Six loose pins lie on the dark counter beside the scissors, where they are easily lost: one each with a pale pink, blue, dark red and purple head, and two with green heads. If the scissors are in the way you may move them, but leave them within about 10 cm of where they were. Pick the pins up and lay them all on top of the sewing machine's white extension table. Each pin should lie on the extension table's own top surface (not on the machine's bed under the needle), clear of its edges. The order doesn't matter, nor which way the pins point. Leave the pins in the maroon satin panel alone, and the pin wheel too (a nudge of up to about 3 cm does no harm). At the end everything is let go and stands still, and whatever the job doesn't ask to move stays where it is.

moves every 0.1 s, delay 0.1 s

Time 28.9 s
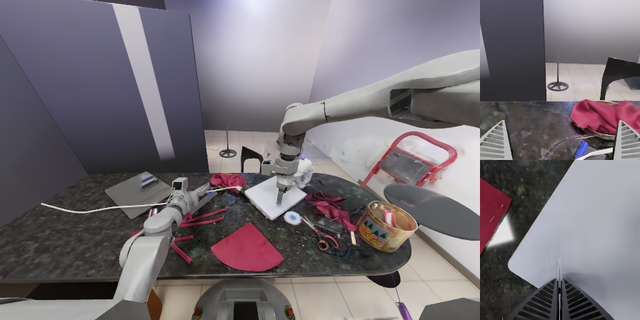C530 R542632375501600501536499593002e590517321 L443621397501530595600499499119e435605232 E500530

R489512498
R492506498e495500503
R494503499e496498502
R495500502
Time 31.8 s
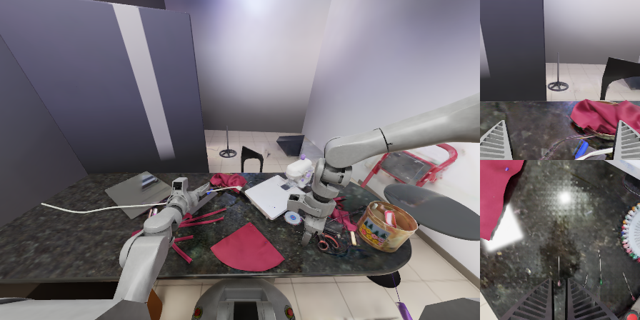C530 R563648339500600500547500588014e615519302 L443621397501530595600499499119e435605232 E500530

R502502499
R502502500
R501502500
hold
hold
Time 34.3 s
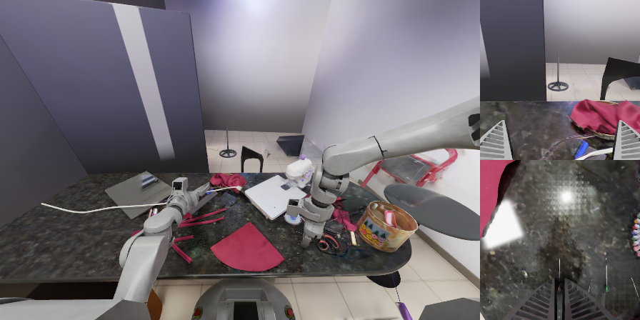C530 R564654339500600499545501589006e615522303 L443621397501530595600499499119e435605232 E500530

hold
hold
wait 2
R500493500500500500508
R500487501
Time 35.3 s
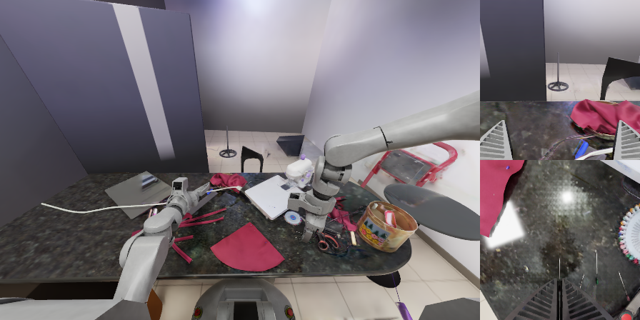C530 R564646340500600499545501589002e615518302 L443621397501530595600499499119e435605232 E500530

R501497503
R501498502
R501498502
R501498502
R501498501
hold
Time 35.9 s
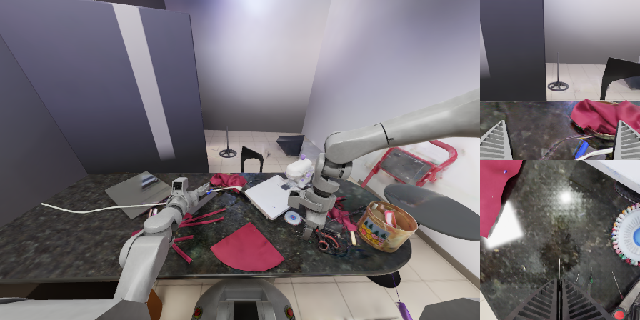C530 R564645341500600499545501589002e615517302 L443621397501530595600499499119e435605232 E500530

hold
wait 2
R497496504
R495492508
R488484520
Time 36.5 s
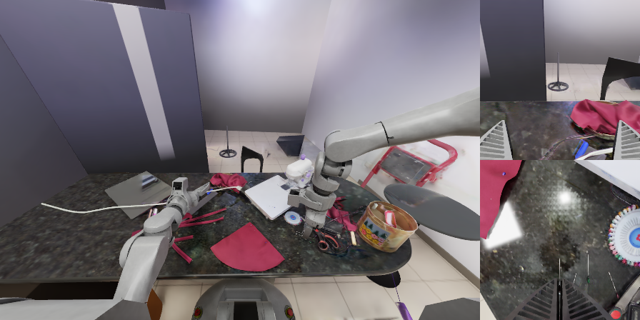C530 R564644343500600500545500589002e614516303 L443621397501530595600499499119e435605232 E500530

R483479530
R479477539
R477477542
R475482545e460487527
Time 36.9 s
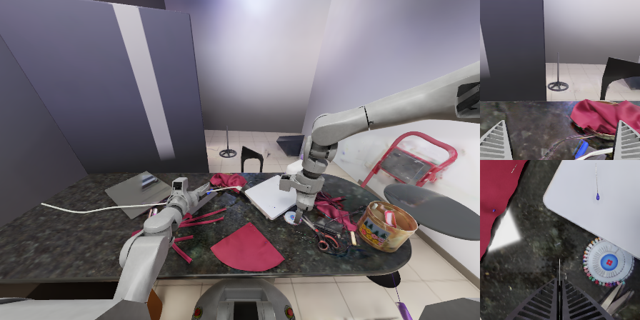C530 R556635355499600500545501589002e606512310 L443621397501530595600499499119e435605232 E500530

R475487546e457491526
R475498545
R476509541
R484518524
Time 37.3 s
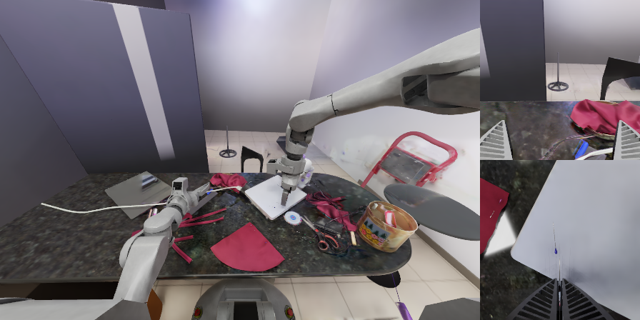C530 R547630373500600500546500589002e591510319 L443621397501530595600499499119e435605232 E500530

R490519511
R496513502
R498507500
R498503500
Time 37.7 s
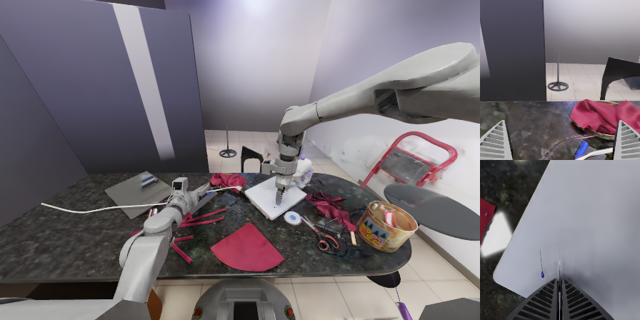C530 R544635378500600499545500589002e585514322 L443621397501530595600499499119e435605232 E500530

R499503500
R499503500
R499502500
hold
hold
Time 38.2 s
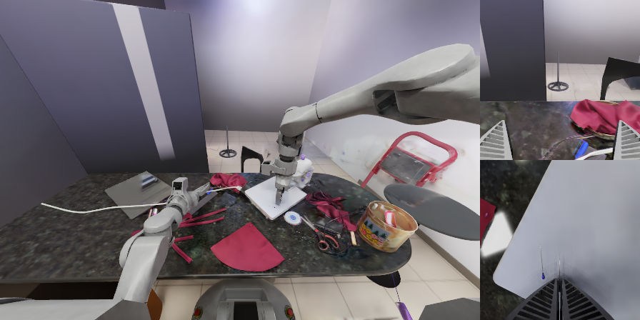C530 R544635378500600499545500589002e585515322 L443621397501530595600499499119e435605232 E500530

hold
R500501501500500500514
R500502501500500500514
R502497498500500500509
R504490496
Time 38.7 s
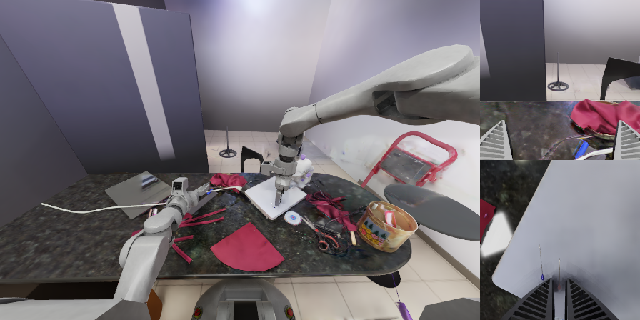C530 R544636377500600499545501589013e586514322 L443621397501530595600499499119e435605232 E500530

R516486485
R528485475500499500500
R536495465
R539503465501499500500
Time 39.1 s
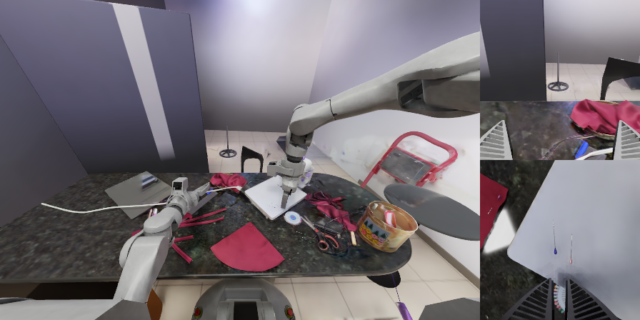C530 R551632370500600499543501590014e594511318 L443621397501530595600499499119e435605232 E500530

R537514464
R534520466500499501500
R527527472
R521531479501499501500
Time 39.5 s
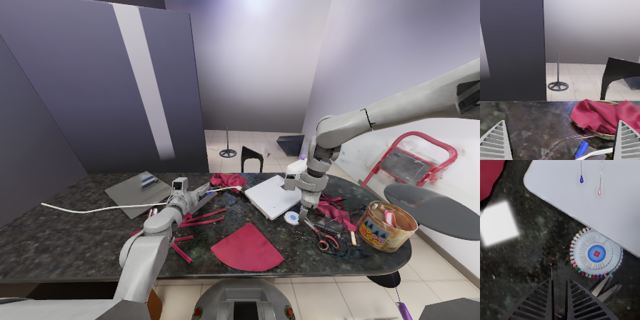C530 R565639356500600499542501591014e608511308 L443621397501530595600499499119e435605232 E500530

R512526486
R505520490
R502510497
R502505497
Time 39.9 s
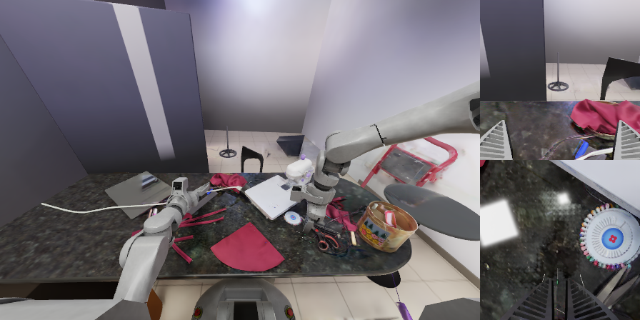C530 R569648351500600500541500591014e613515304 L443621397501530595600499499119e435605232 E500530

R502501500
R502501500
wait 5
R500503500
R500506500499501499500
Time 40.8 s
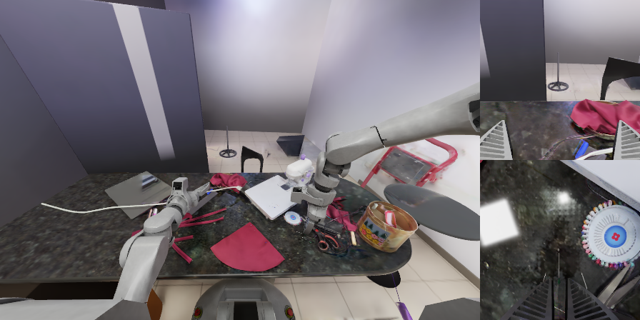C530 R570649351500600500541500591014e613516304 L443621397501530595600499499119e435605232 E500530

R500508499
R499507498
R499506498
R498505499
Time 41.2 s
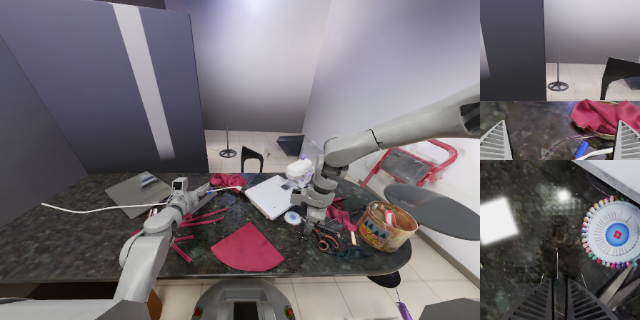C530 R571651351501600499541500591014e612517305 L443621397501530595600499499119e435605232 E500530

R497504499
R497503500
R497502500
R497502500
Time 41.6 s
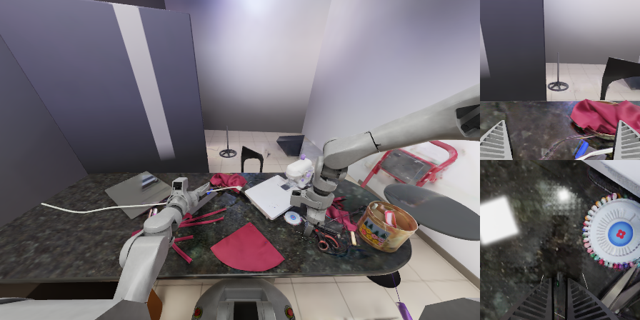C530 R571653351501600499542501591014e612518306 L443621397501530595600499499119e435605232 E500530

R497501500
R497501500
R497500500500500501495
R497500501500500501495
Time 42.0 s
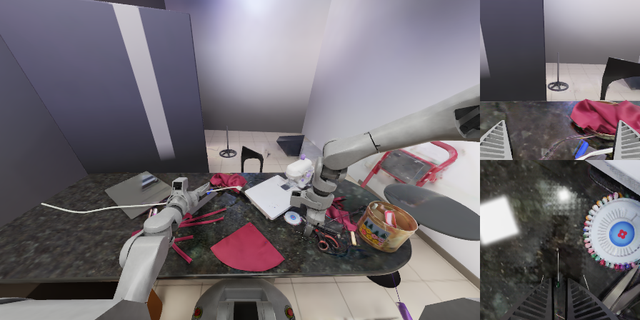C530 R571653351501600499542501591013e612518306 L443621397501530595600499499119e435605232 E500530

R497500500500500501495
R499501500500500500495
R499501500500500500495
hold
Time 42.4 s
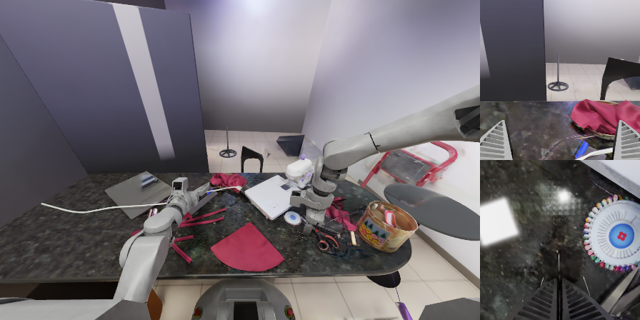C530 R570654351500600499542501591002e612518305 L443621397501530595600499499119e435605232 E500530

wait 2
R499494500500500500508
R499488500
R501478505
R501471510
R502480509
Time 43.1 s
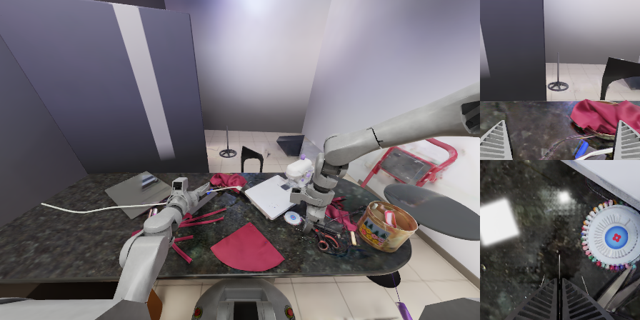C530 R570649351500600499541501591002e612516305 L443621397501530595600499499119e435605232 E500530

R503491507
R502497503
R502497502
R502498502
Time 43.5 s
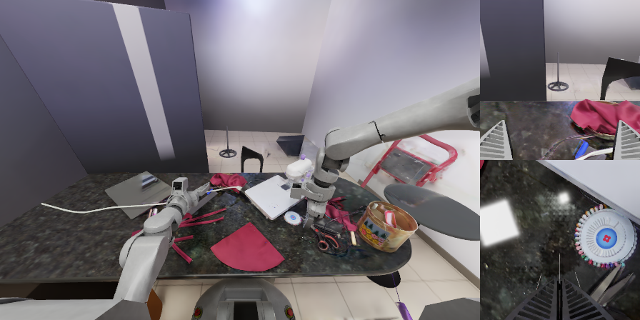C530 R570645353500600499542501591002e612514305 L443621397501530595600499499119e435605232 E500530

R501499502
hold
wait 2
R499494502
R497489503
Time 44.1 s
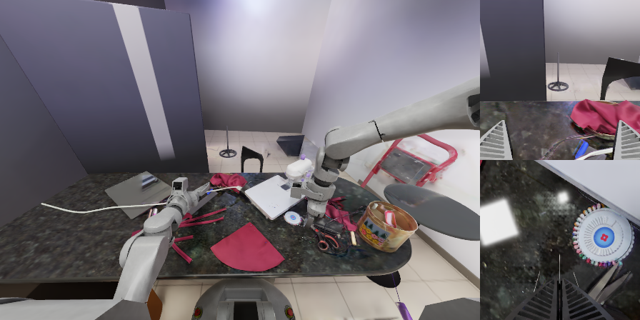C530 R570645353500600499542501591002e612513305 L443621397501530595600499499119e435605232 E500530

R490480512
R483474519
R477475528
R473478532
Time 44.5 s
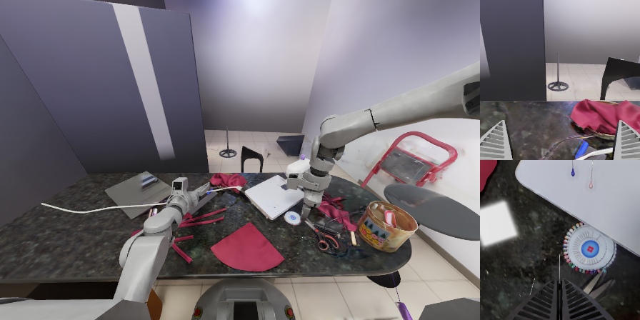C530 R566636360500600500541500591002e608510308 L443621397501530595600499499119e435605232 E500530

R470486533
R469493533
R471505530
R473514528
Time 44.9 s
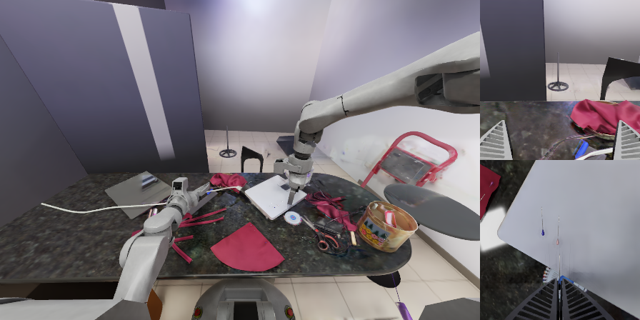C530 R554629375500600500542500591002e595509317 L443621397501530595600499499119e435605232 E500530

R482519516
R489519506
R496512500
R497506500
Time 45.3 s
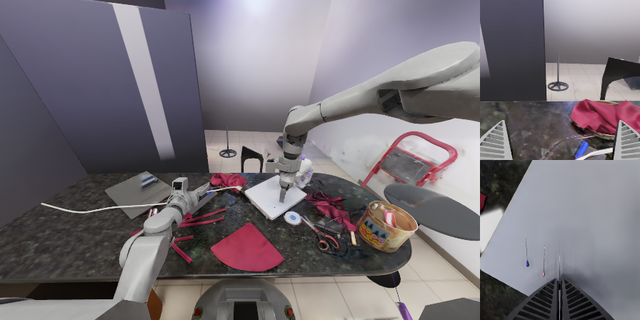C530 R549634381501600499542500591002e587514322 L443621397501530595600499499119e435605232 E500530

R498503500
R498503499
R498503499
R498503499
R499503499
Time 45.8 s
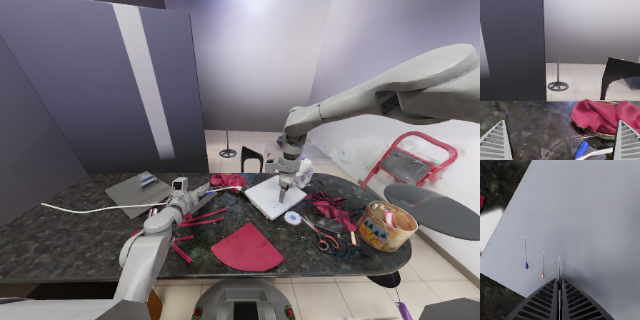C530 R549635381501600500542500591002e587514322 L443621397501530595600499499119e435605232 E500530

R499502499
hold
hold
hold
R500501500500500500514
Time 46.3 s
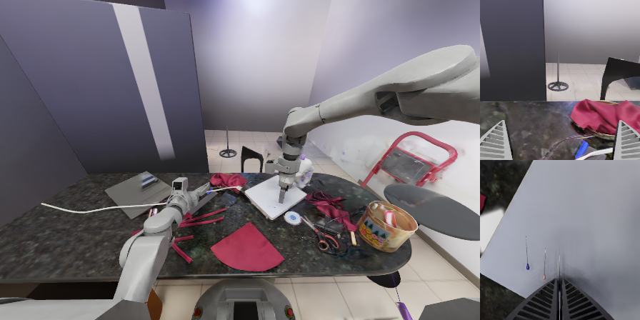C530 R548635381500600499542501591002e587515322 L443621397501530595600499499119e435605232 E500530

R500502500500500500514
R502495499500498500509
R504487497500496500500
R520484485500492500500
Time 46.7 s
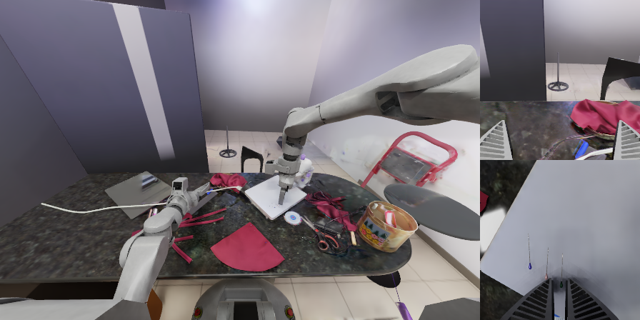C530 R548635380500600499540501592014e588514321 L443621397501530595600499499119e435605232 E500530

R534486473500488500500
R542503464500486501500
R543518463501484502500
R536530467501486501500
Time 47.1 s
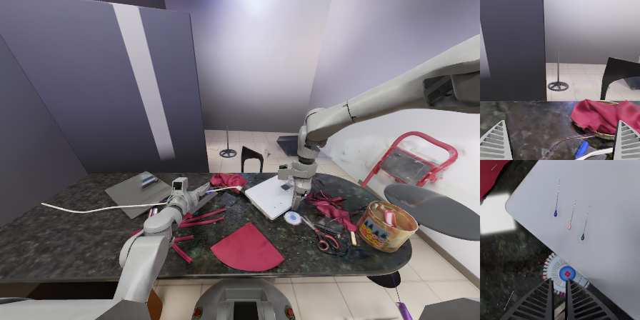C530 R563635368501600499523501597014e601508313 L443621397501530595600499499119e435605232 E500530

R528534473500489501500
R517528483500494501500
R508521490
R504511496
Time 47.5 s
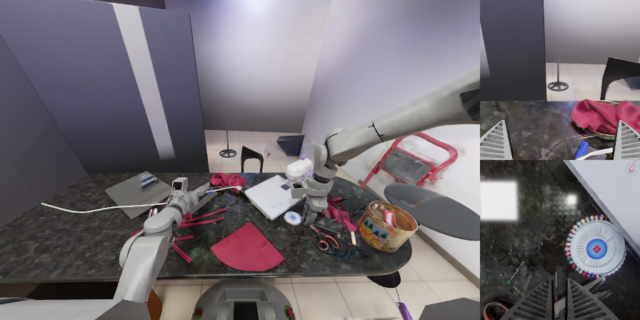C530 R573646359500600500510500600014e610510306 L443621397501530595600499499119e435605232 E500530

R503505497
R502502500
R502501500
R502501500
R502501500
R502501500
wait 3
R501503501
R500506501
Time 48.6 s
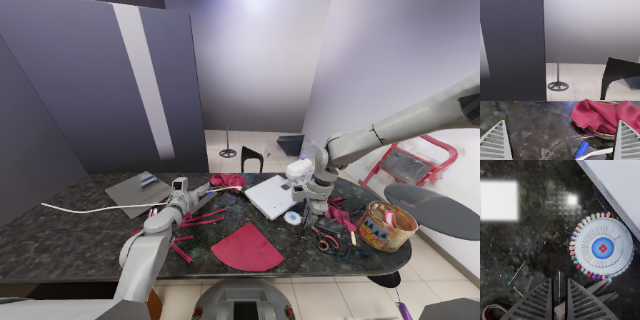C530 R573649358500600499510501600014e611512306 L443621397501530595600499499119e435605232 E500530

R499507500
R498507500
R498505501
R497505502
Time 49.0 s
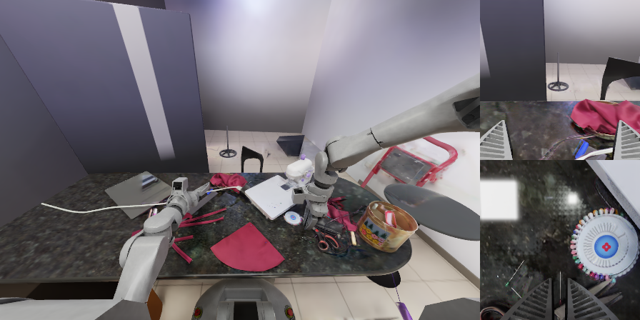C530 R574651358500600499510501599014e611513306 L443621397501530595600499499119e435605232 E500530

R498504502
R498503501
R504501501
R509500500
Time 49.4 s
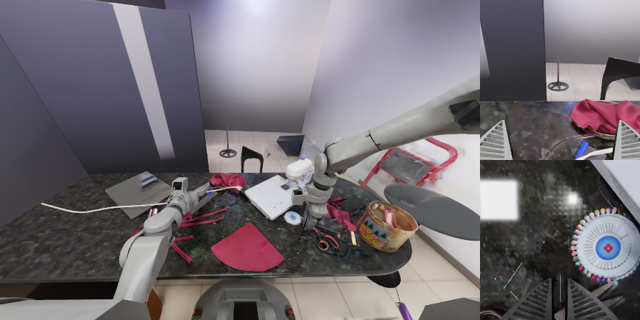C530 R574653358500600499510501600014e611514306 L443621397501530595600499499119e435605232 E500530

R513499499
R515498500
R509499501
R503499501
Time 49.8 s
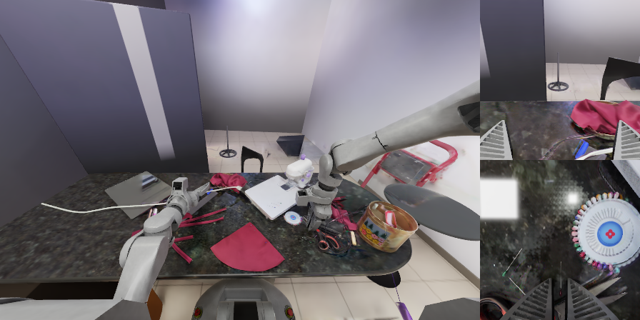C530 R578654357500600499510501600014e613514304 L443621397501530595600499499119e435605232 E500530

R500500501
hold
R500500501500500500495
R500500501500500500495
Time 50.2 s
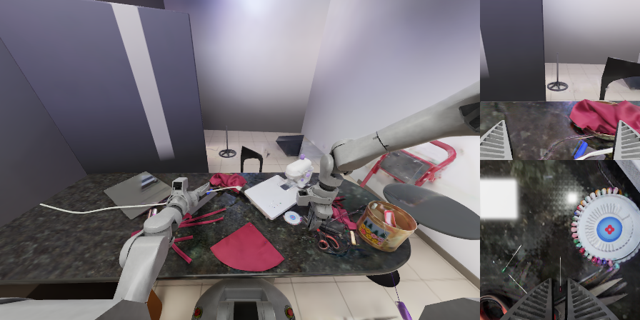C530 R579654358500600499510501600013e613514304 L443621397501530595600499499119e435605232 E500530

R500500500500500500495
R499501500500500500495
R499501500500500500495
hold
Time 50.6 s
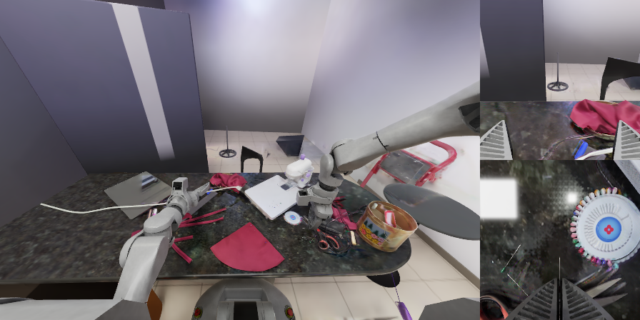C530 R579654358500600499510501600002e613514304 L443621397501530595600499499119e435605232 E500530

hold
Re503505498
R500494500500500500508e503501497
R501489498
R500478507
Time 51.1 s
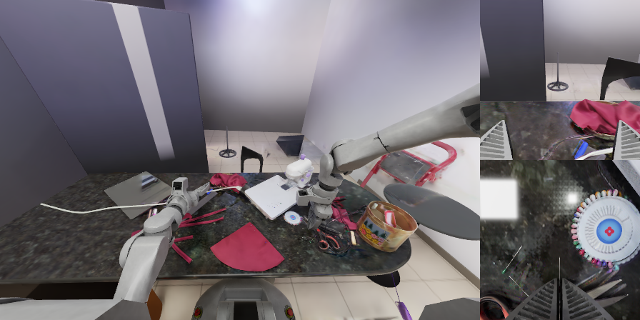C530 R578653358500600499509501600002e613514304 L443621397501530595600499499119e435605232 E500530

R499471512
R499480511
R500490508
R500496503
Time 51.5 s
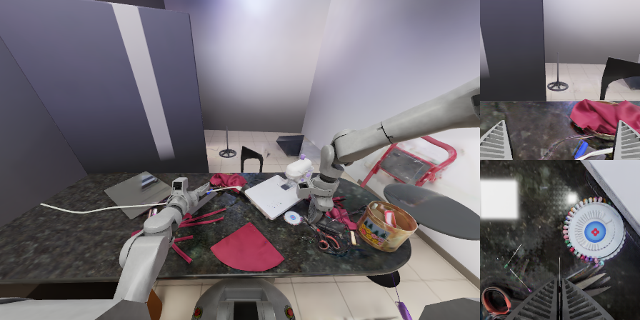C530 R578646360500600499509501600002e613511303 L443621397501530595600499499119e435605232 E500530

R500497502
R500497502
R500497502
R499498501
hold
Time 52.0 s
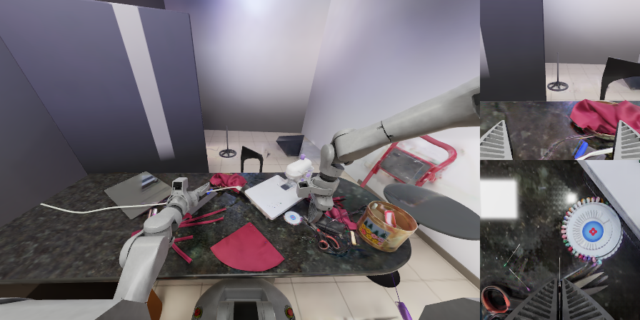C530 R578645360500600499509501600002e613511303 L443621397501530595600499499119e435605232 E500530

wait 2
R498495502
R497490503
R489480511
R481474518
